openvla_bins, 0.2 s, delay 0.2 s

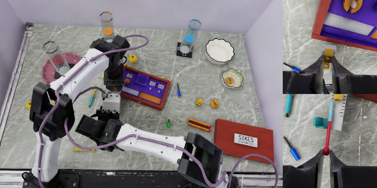R -125 101 805, -8 -37 93, 99 5 11, 10. L -103 -16 848, 4 35 94, 100 -1 -4, 13. Camera 851, 5 -40 -92

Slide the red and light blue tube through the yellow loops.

132 130 127 128 128 128 0 128 128 128 128 128 128 0
